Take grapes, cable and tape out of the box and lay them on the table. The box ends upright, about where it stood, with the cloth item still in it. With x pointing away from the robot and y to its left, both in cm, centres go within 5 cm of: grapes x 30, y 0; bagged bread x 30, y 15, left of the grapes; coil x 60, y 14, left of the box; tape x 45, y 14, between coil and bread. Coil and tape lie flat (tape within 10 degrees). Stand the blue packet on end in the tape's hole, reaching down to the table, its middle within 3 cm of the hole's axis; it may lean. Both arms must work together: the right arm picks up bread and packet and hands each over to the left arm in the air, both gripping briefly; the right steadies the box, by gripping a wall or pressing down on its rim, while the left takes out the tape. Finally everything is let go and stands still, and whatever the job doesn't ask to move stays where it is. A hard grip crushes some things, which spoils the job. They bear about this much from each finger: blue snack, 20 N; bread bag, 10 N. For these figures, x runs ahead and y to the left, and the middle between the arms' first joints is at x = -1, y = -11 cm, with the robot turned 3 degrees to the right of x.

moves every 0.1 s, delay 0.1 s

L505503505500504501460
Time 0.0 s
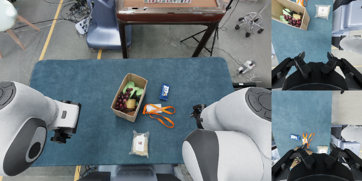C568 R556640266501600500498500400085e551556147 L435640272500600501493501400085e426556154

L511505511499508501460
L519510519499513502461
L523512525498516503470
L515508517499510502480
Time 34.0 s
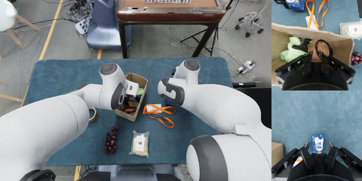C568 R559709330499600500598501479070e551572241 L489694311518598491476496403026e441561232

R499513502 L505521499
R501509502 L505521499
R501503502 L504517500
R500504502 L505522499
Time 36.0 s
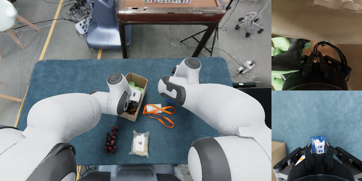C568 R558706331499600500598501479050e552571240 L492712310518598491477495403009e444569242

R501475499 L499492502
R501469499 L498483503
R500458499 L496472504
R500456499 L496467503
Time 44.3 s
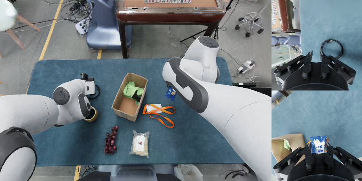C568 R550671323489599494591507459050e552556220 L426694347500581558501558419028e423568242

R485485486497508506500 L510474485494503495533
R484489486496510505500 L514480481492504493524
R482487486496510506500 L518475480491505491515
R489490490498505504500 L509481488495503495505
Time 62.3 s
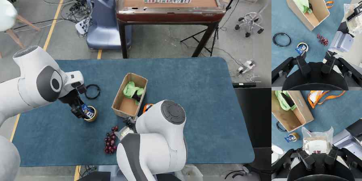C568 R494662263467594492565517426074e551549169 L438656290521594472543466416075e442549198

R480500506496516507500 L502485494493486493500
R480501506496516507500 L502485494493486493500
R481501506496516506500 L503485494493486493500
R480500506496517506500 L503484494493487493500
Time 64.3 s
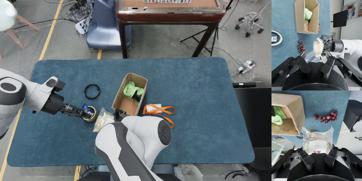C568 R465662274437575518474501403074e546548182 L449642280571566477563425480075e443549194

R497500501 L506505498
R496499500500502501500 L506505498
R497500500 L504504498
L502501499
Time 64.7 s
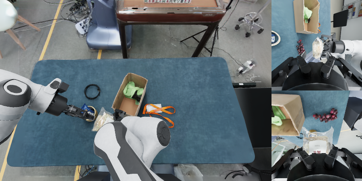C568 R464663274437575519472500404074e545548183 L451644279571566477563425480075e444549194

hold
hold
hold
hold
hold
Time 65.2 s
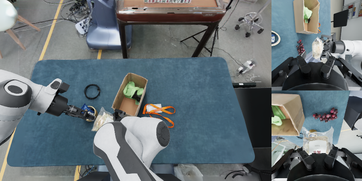C568 R464663274436575519471500404074e545548183 L451644279571567477563425480075e445549193

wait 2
L506505498
L511510496500499500500
L516515495
L517516495
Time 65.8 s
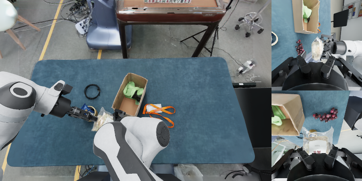C568 R464663274436575519471500404074e545548183 L454646278571566477563425480075e445550193

L516514496
L514512497
L510509498500499500500
L508507498
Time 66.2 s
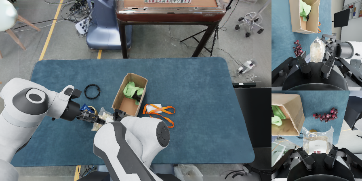C568 R464663274436575519471500404074e545548183 L460652276571567478564425480075e447550191

L506506498
L506505499
L506505499
L505505499
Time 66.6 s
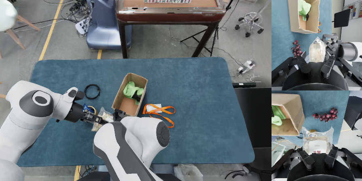C568 R464663274436575519471500404074e545548183 L463655275571567478564425481075e448550191

L502503500
hold
L499498501500500499478
L498497501500500499478
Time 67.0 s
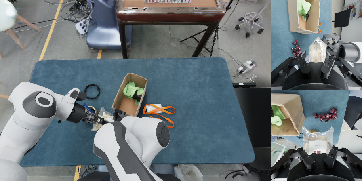C568 R464663274436575519471500404074e545548183 L464656274571567478564425481073e448550191

L497497501500500500481
L497497501500500500491
L497499501
L498499501
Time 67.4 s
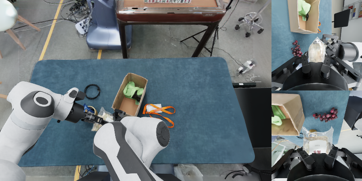C568 R464662274436575519471500404074e545548183 L464655275572566479563425480053e448550191

hold
hold
hold
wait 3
R501500499500501500511
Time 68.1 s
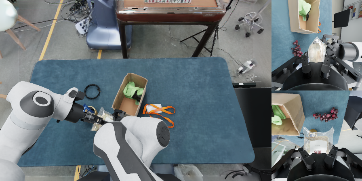C568 R464662274436575519471500404074e545548183 L463655275572566478563425481053e448550191

R501500499500501500511
R501499500500500500508
R499497501
R504492501 L501502499
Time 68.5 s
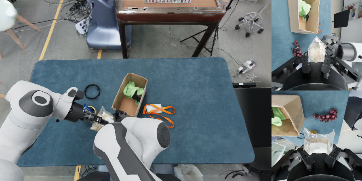C568 R464663274437575520471500404085e545548183 L463654275572566479563425481053e447550191

R510486501 L500502499
R514482500
R516482500
R518480498
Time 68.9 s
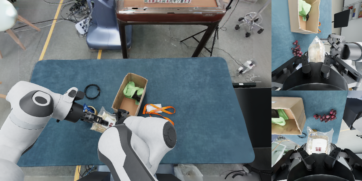C568 R468658274436575520471501404085e548548177 L463655275572566479563425481053e447550191

R522475496
R529477494
R533482495
R522491498
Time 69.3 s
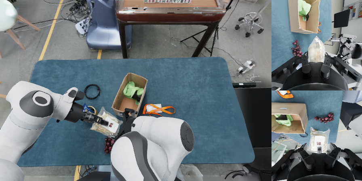C568 R478649272436575520471501404085e553550164 L463655275572566479563425481053e447550191

R522494500 L494502497500500499500
R527497500 L487504494499500497500
R539497500 L482504493499500496500
R538495499 L476505492498500494500
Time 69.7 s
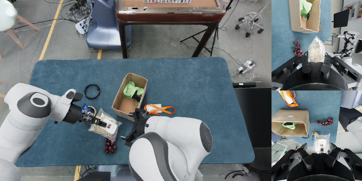C568 R489647271437575520471500404085e556552156 L460656273573565478562424481053e445550192

R535495499 L472506490498500494500
R532496500 L471507489498500494500
R527497500 L471508489498500494500
R521498500 L472508488498501494500
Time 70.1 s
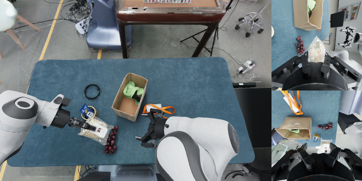C568 R503646270436575520471500404085e557555150 L449659270578558477555418484053e436549198

R516498500 L474507490499501494500
R509498501 L473510491499500493500
R503498501 L474514491498501493500
R500498501e494500499 L476515491498501494500
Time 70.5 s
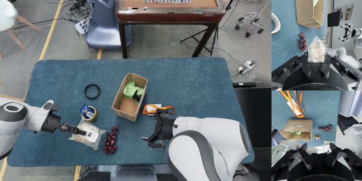C568 R508646270436575519471500404085e557556148 L438664265583550475548413485053e425549204

R500498501e493500499 L478520494498500494500
R501498502 L482523494498500495500
R501498502 L485524495498500495500
L489527497499500495500
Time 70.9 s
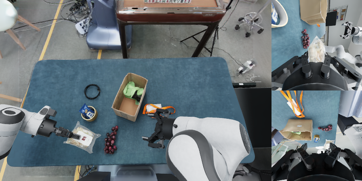C568 R508646270436575519471500404085e556556148 L431671262586543473541410487053e410552210

L494529499499501496500
L498528500499501497500
L498530501499500497500
L497530501499500497500
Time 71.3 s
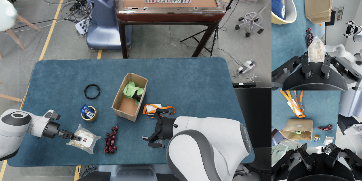C568 R508646270436575520471500404085e556556148 L428685261589537472535407489053e395561218

L498529501
L499525501500500498500
L498518501500500499500
Re493500499 L498515500
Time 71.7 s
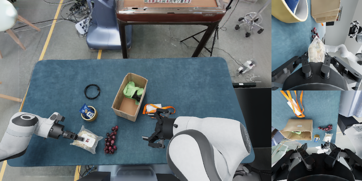C568 R508646270436574520471500404085e555556148 L428696261590534472532406490053e386569224

Re493500499 L499512501
L499509501
L499506501500500499500
L499507501
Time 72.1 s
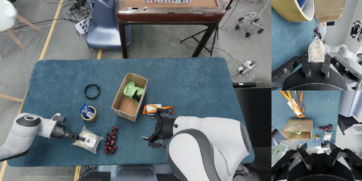C568 R508646270436575520471500404085e553556147 L428701261590533472532406490053e383573226

L499508500
L498507500
L499503500
hold
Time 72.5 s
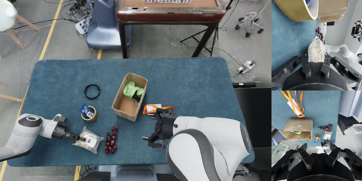C568 R508646270436574520471500404085e554556147 L428704261590532472531405490053e381575228

hold
L498496501500500500518
L498494501500500500518
L499494500500500500516
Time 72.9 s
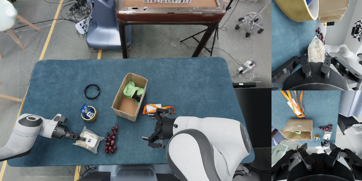C568 R508646270436574520471500404085e554556147 L427704261590532472531405490060e381576228

L500497500500500500506
hold
hold
hold
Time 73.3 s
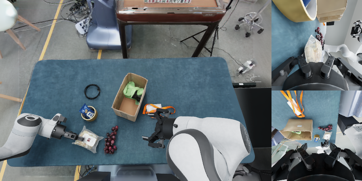C568 R508646270436575520471500404085e554556147 L427703261590532471531405490071e381575228

L494500502
L487500504
L482499506
L481499505
L483500505
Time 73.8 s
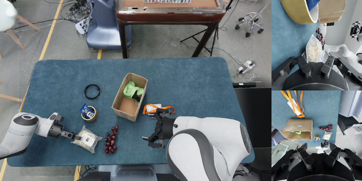C568 R508646270436575520471500404085e554556147 L422703263590533472531405490071e380576228

L482500504
L482500505
L482500505
L483499505
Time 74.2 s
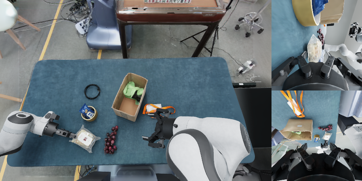C568 R508646270436575520471500404085e554556147 L415703265590533472531405490071e378578228

L483499504
L484491504500500503500
L485485504501500505500
L487468503503500510500
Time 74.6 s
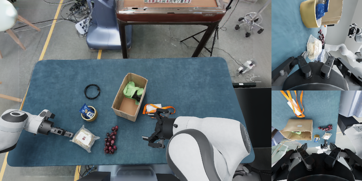C568 R508646270436575520471500404085e554556147 L408701268590535472533406489071e379577227

L488458502504500514500
L489452502504500517500
L491453502504500516500
L493465502503500512500
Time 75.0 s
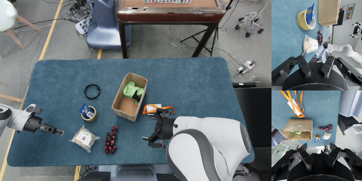C568 R508646270436575520471500404085e554556147 L403686269582551474549414485071e392563219

L494475500503499509500
L497490499501499504500
hold
L501503500
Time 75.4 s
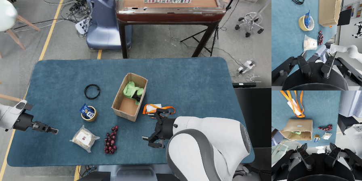C568 R508646270436575520471500404085e554556147 L401675270574563477560423481071e405554212

hold
hold
hold
hold
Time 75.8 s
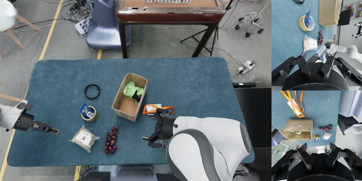C568 R508646270436575520471500404085e554556147 L401675270574563477560422481071e404555212

hold
hold
hold
hold
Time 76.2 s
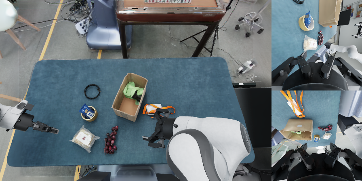C568 R508646270436575520471500404085e554556147 L401675270574563477560422482071e404555212

hold
hold
hold
hold
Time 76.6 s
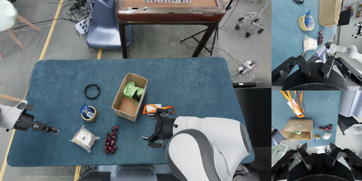C568 R508646270436575520471500404085e554556147 L401675270574563477560422482071e404555212

hold
hold
hold
hold
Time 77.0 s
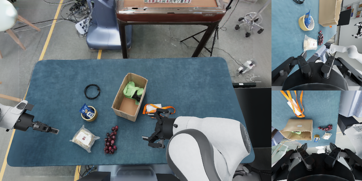C568 R508646270436575520471500404085e554556147 L401675270574563477560422482071e404555212

done
